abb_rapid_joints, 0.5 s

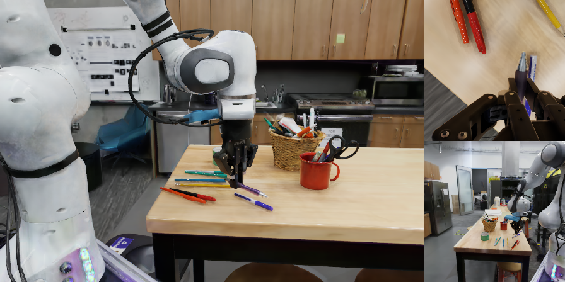R joints -46 -14 24 -160 11 149 68, 345 -158 54, 0 -1 -100, 99 -17 0, 13. Camera -199 -513 337, 76 60 -27, 62 -79 -1
MoveAbsJ [-45.8,-14.0,23.7,-159.6,11.0,148.6,67.5], vmax, fine, tool0;
g_MoveTo 13.3;

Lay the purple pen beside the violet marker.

MoveAbsJ [-46.3,-7.4,24.0,-159.8,8.6,154.5,68.9], vmax, fine, tool0;
g_MoveTo 0.0;
